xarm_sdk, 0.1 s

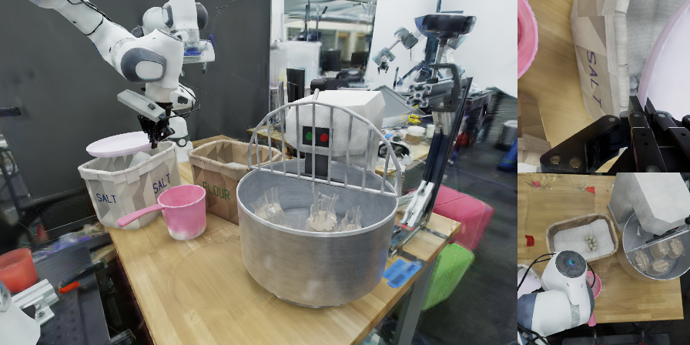R 419 361 268, -20 37 -91, -46 78 42, 6. Camera 218 -506 508, 54 74 -40, 80 -60 -4
arm.set_servo_cartesian([418.6, 360.9, 267.8, 155.1, 0.7, -149.6])
arm.set_gripper_position(55)

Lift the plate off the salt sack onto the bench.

arm.set_servo_cartesian([422.4, 367.4, 280.3, 154.6, 0.1, -150.1])
arm.set_gripper_position(0)
